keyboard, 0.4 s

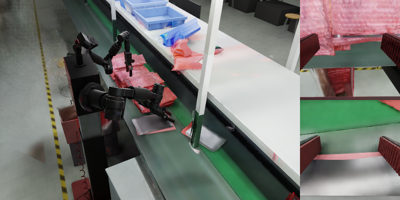R 177 1293 1637, 78 61 15, 20 -1 -98, 85. L -182 1127 2048, 2 100 -2, 36 -3 -93, 86. Camera 1303, 0 56 83, 100 0 0

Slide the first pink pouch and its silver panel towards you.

R> a16 f1 s8
